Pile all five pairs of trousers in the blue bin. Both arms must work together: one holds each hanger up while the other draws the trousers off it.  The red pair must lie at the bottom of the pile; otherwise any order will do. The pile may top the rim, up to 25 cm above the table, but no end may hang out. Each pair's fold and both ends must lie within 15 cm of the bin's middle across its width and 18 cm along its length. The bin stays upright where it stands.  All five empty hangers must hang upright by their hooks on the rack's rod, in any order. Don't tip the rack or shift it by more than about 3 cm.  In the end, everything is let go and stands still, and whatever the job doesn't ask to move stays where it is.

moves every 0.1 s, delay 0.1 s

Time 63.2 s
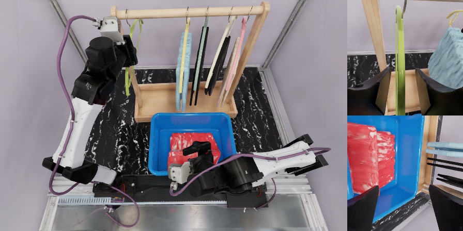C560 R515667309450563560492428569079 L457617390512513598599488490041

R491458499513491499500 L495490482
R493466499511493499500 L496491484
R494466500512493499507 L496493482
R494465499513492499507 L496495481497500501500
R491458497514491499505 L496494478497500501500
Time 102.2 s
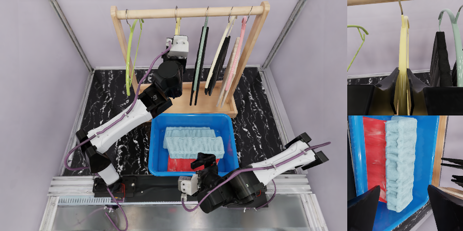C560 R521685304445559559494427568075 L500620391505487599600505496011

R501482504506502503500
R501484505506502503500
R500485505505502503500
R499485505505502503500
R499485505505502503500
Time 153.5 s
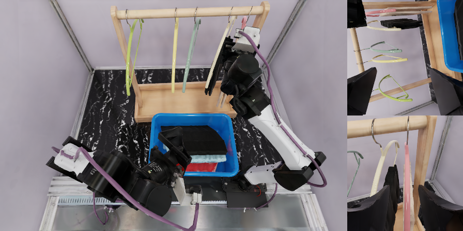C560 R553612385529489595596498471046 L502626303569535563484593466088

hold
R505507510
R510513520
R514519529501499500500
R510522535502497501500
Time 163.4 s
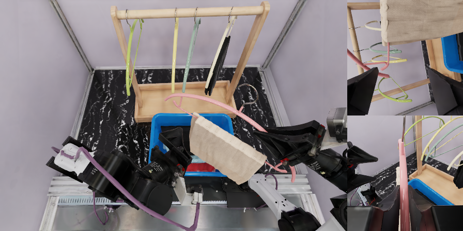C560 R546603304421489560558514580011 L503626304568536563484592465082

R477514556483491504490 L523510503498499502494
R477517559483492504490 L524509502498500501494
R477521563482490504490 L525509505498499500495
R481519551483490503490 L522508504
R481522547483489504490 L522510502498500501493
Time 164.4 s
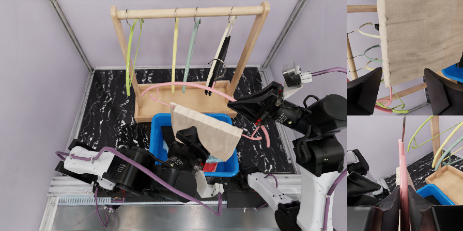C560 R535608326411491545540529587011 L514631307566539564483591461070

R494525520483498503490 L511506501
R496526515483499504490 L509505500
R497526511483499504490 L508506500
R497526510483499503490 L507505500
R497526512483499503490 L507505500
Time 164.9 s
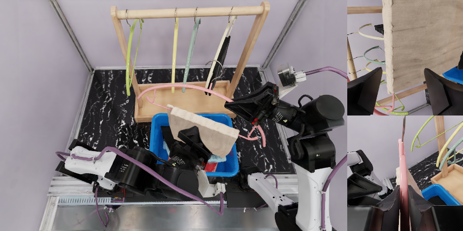C560 R534610325410489542536534587011 L515631307567539564484591461070

R497525516483499502490 L507505500
R497525518483500501490 L505503500
R498523520484500501490 L502501500
R498523522485501500490
R498523522485501500490 L499498500
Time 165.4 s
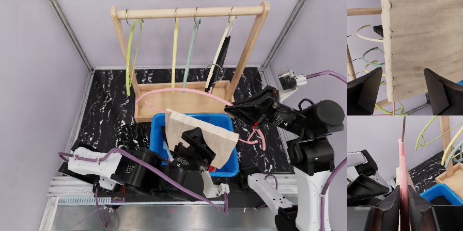C560 R534610323409488540534536587011 L517633307566540564482591461070

R498524522485501500490 L499499501
R499522521485502500490 L498499501
R499516517488502500490 L498499501
R500509510492502500490 L498499500
R501505503496502500490
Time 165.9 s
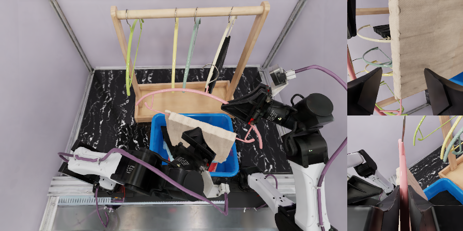C560 R533616329409493541534547582011 L517632307566540564482591461070

R502502499
R502500498
R501499498
hold
hold
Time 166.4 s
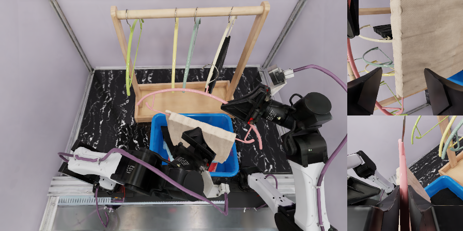C560 R533616329410494543535548580011 L517632307566540564482591461070

hold
hold
hold
hold
hold
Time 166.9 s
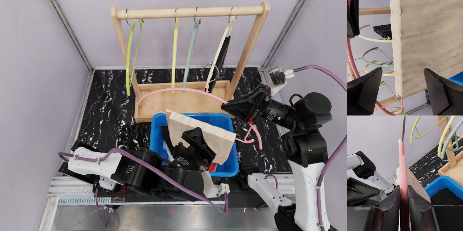C560 R533616329410494543535548580011 L517632307566540564482591461070

L503500511496500503500
L507501522492500505500
L513503535489501506500
L519511539488502507500
L519517522492504509500
L521524516493506509500
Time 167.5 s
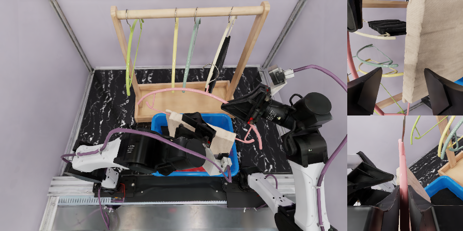C560 R533616329410494544536548580011 L518631322562548562484586451070

L521527514494506507500
L520528517495505505500
R500499498 L519526520496503503500
R499499498 L516513511498503499500
R499499497 L513500503499504496500
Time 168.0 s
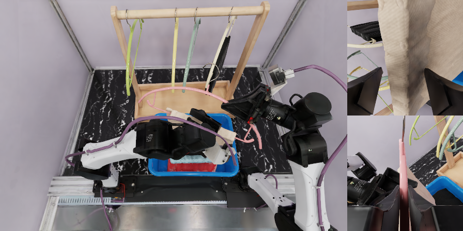C560 R534616329411494544536547580011 L522643328558558558473580447070

R499499497 L509493500499503494460
R500499498 L506491500499502494460
R500499498 L505491501500501495460
L503492501500500496469
L503494502500500497474
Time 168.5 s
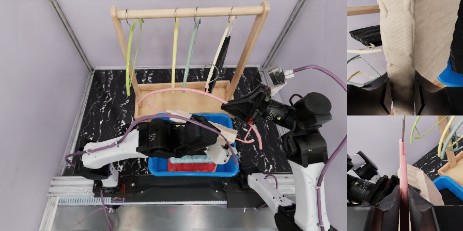C560 R533616329410494543535547581011 L524642327561557556474580447025

L503495501500501497476
L503495501500501497476
L502495501500500498476
R501503501494499503490 L501494497503500496490
R502506502487499505490 L499494493506500495490
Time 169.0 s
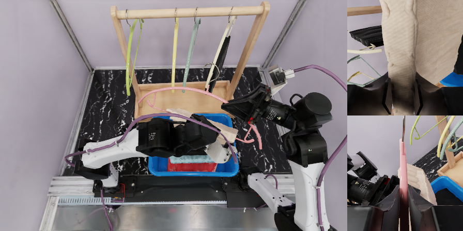C560 R534616329410494544536548580011 L524642328561557555474580447025

R503510501481499508490 L498494490509500494490
R502514500477498510490 L494495489511498494490
R502517499476498510490 L493495488511498495490
R502517498477498510490 L492494488512497495490
R502515498479498509490 L491494489511497496490
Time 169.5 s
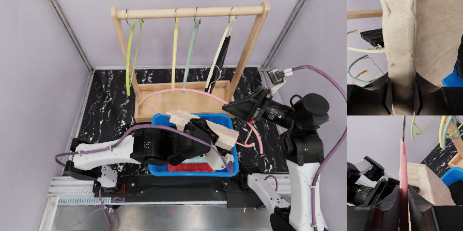C560 R535620329411496545530569566011 L524641324566546559478587456025

R501515497481498508490 L491495490510497496490
R501514497483498508490 L490496491509497497490
R501515498484499507490 L490497491509497497490
R501518496481499508490 L488496487510497497490
R501520494479499509490 L486496484511497497490
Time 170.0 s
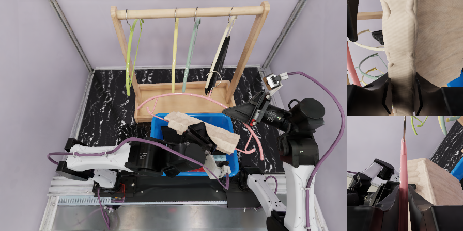C560 R536624328411497546523584550011 L523640319569536563483592466025

R502517495482499507490 L485495483509497498490
R503513498487499505490 L484494484507497499490
R503509502492500503490 L480492477505497500490
R503510506494501501490 L474493469503497501490
R503510509496502500490 L475495473502497501490
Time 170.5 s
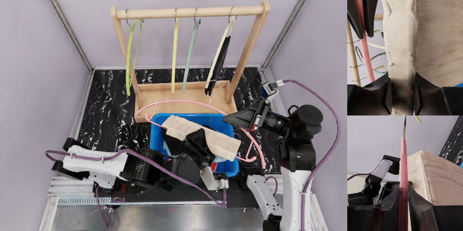C560 R535626322408498540514591538011 L521637311570528565486595473025

R505511516497505500490 L472495469
R506512517497506500490 L472496469501498502490
R506513518498507500490 L472497468501497503490
R506514521499508499490 L474496466502498503490
R507516524499510499490 L476496466502497504490
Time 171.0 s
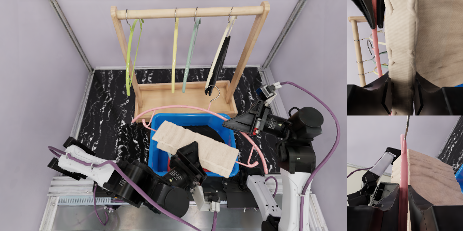C560 R535626318406498535511592537012 L515633299573528563487595473026

R508528531506511497490 L479497476503498503490
R510540536512513494490 L482499485503499503490
R510548537519513492490 L487500498503500502490
R510548535526513489490 L492494502
R510546534531513488490 L494485505502501497490
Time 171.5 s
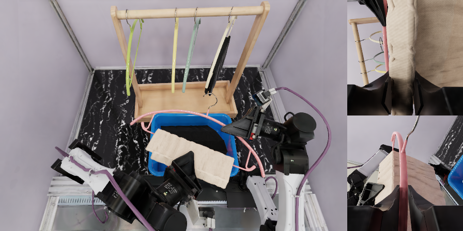C560 R535636319406497534513590543012 L512634293572532562479595475026

R510544533533513487490 L495475508502501493490
R509538530534512487490 L496466511501501490490
R508532527535512486490 L496456512499501485490
R507524525533511487490 L494452511496500481490
R506519522530510488491 L492448511494499477490
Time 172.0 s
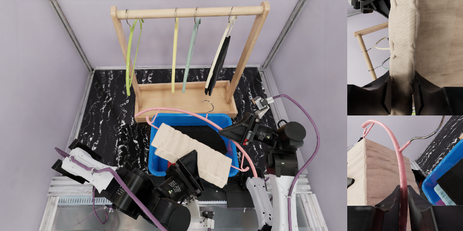C560 R536647322407495538523573565010 L514635295572537559463592488026

R505516519527508489491 L491445511492498474490
R505516518525508490492 L490444512491498473490
R504517517520507491492 L487443505490497472490
R504516516516505492492 L484443501488497471490
R503515515513504493492 L482443498487496470490
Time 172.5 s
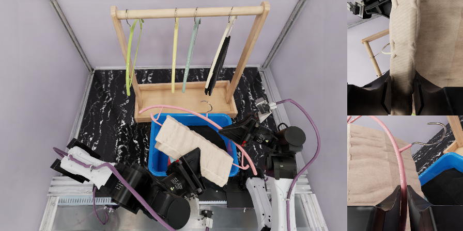C560 R537647323409493540529558576010 L516632296574537556460591493027

R503515514511504494492 L481445497487495471490
R503516514509504494492 L480447497488495472490
R503517515507505495492 L480451498489494474490
R503518515505505496492 L480455500490493476490
R504519515503505496492 L480457502492492478490
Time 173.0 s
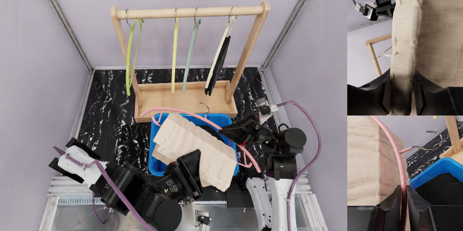C560 R537647323408492539530549582009 L515626291580534550467594489030

R504519515501505497492 L481461506493491480490
R503516513500504498492 L482467511495489483490
R502509507499503499493 L484475513497489487475
R501501503 L488488509499492493477
R501499502 L491494507501493497477
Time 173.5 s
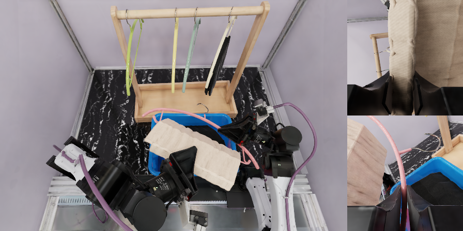C560 R538652327409494542535545582009 L512617291583525550482597482025

R500498501 L491496506501494498477
R500497500 L491497505502494498490
R500497500 L492497505502495499490
R500497500 L494498505502496500490
R500497499 L496500505502497501490
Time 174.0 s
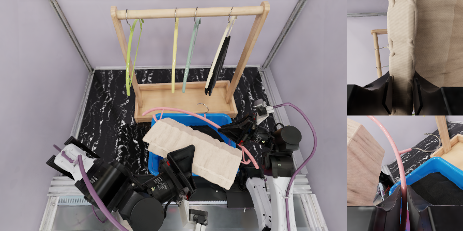C560 R538652327410494543536546581009 L511616292582522554487597481025

R500497499 L497501503
R499497498 L499502501
R499497498
R499498497
R499498497
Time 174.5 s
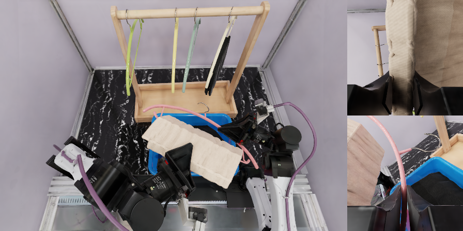C560 R538652328411494544536548580009 L510616293580522555486597482025

R499498497
R499498497
R499498498500498500493 L506507510500499500490
R499497498499498500493 L511513521500497501490
R499497498495498502493 L510517517499497501490
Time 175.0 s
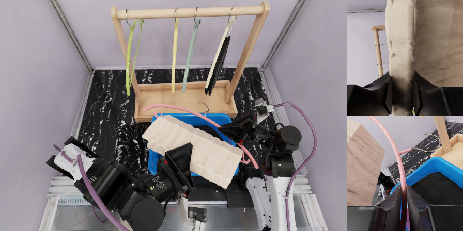C560 R538652328411494545536549579009 L510617294579522557485597482025

R499496498492498503493 L508516510498497501490
R499496497489498505493 L503513498497499500490
R500496498488498505493 L501514495496499499490
R500492499483498507492 L500522492495498500490
R500487499480498509492 L500529489495497501490
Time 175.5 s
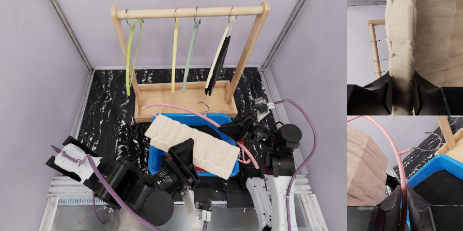C560 R538651328410495544533559574009 L511621298576523561486597481025

R500479499477498510492 L500533486494497502490
R501474499476499511492 L502535483493498502490
R500469499474500511492 L504533482493498502490
R500467497472499512491 L506533481495499503490
R499465496471499512491 L510530483496499504490
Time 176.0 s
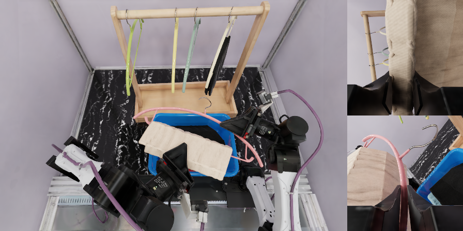C560 R537640327410496544525578557011 L506626296571523566488597478025

R499464495471500512490 L512526485496500504490
R498474496478500509490 L517527499495500503490
R499485497484500506490 L522528510496501503490
R500497501488500504490 L526529521496502504490
R499501500491499503490 L528525526496503504490
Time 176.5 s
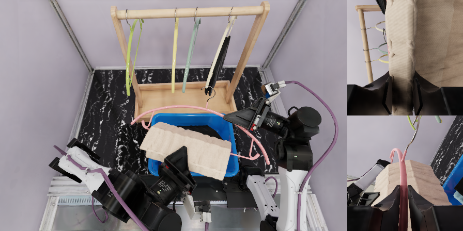C560 R538629328413497548519590540012 L508632298568524569490596476025

R497500494493497502490 L528518527498504504490
R496499487496494501490 L527514520499505503490
R494499482497492501490 L526511516499505501490
R493499479498490500490 L526509514499504500490
R492500478498490500490 L527509513499503499490
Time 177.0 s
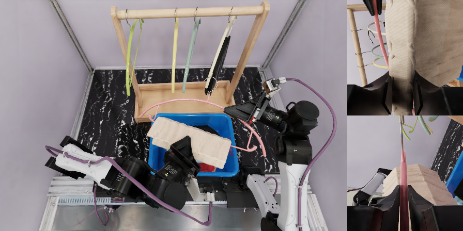C560 R539629333416498554520592534012 L511635307567529568484595475025

R492500477498490500490 L526508511499503498490
R492501477498490500490 L524506510498502497490
R493503479497490500490 L521506510499502497490
R493502481498491500490 L518507511
R494501484499493500490 L517509511
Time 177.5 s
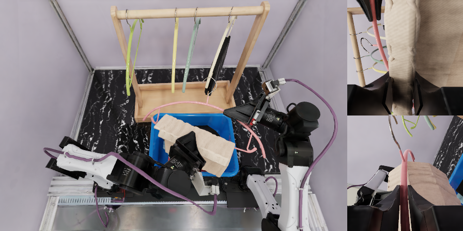C560 R537628329413499549518592535012 L515635311568528568488596473025

R497500493499496500490 L515511507500502502490
L514512503500503503490
R501500503 L513512501500504504490
R501500504 L513513500500504504490
R501501504 L512512500500504504490
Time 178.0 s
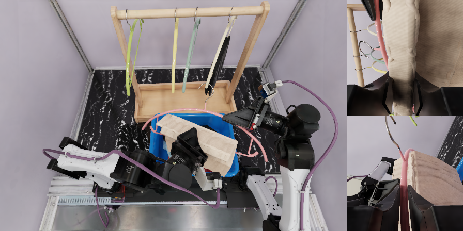C560 R536628326411499545517592535012 L515635313568526569490596473025

R501501504 L512512500500504504490
R501501504 L512512500501504504490
R501501504 L510512499501503504490
R501501504 L507510497501503504490
R501501504 L505507496500502503490
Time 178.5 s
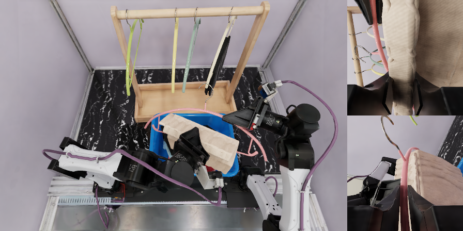C560 R536628326410499544516592535012 L518637314568527568488596474025

R501500504 L503504497
R501500503 L502502498
R501500503
R501500502 L498499499
L498498499
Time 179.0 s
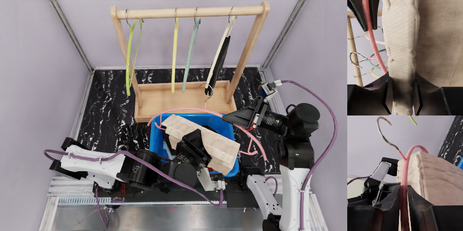C560 R536628326410499544516593534011 L519638314569529567486595474025

L498498499
L498498499
L498498499
L498498500
L498498500
L499497501
L499497500
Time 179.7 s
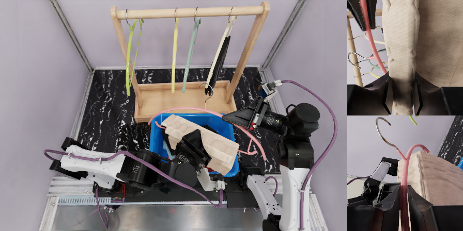C560 R536628326410499544516593534011 L519639314568529567485595474025

L499496501
R500503500 L497493494
R500507500 L494490489
R499513499 L493485485
R499519499 L493482484
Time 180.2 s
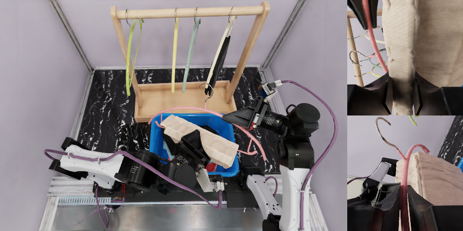C560 R536629326410499545516593534011 L517637312568530567484595474025

R499525500 L494478487500500498490
R499527500 L494475490
R499528499 L494474494502500498490
R499529498 L494472495502500498490
R498530498 L494473495503502498490
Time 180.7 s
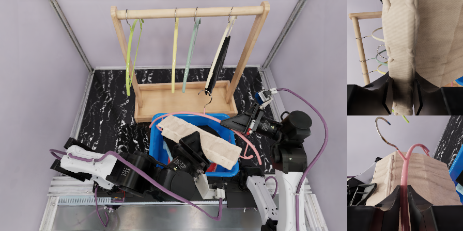C560 R536640325411500546516593533011 L516627307570529565485595474025

R497531498 L495470494504503498490
R497530498 L495470493505505498490
R498528498 L495471491505507498490
R498520498 L497479493505505499490
R498514499 L497486490504505500490
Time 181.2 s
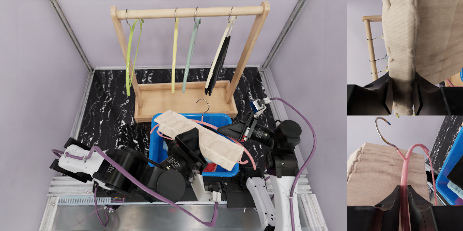C560 R536650325411500546516593532011 L514618305575525562486596477025

R498509499 L496490488503504500490
R499508500 L496491486502503499490
R499508500 L496491488502502499490
R499508499 L496492490
R499508499 L496494492
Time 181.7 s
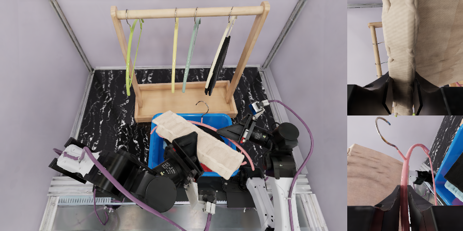C560 R536651324411499546517593534011 L513616300578525558484597480025

R499508499 L495494492501500498490
R499508500 L495494492
R499507500 L496494495500499497490
R499506500 L496494498500499496490
R499506499 L498496500500498497490
